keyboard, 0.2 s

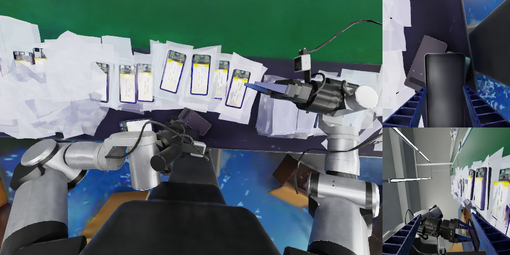R 175 505 11, -96 0 27, 0 100 0, 89. L -32 616 -178, 32 94 -10, -23 -2 -97, 63. Camera 716, -1 97 -23, 100 1 0

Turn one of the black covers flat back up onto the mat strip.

R> a11 r1 s2 L> r4 w5 k2 q2 l2 x11
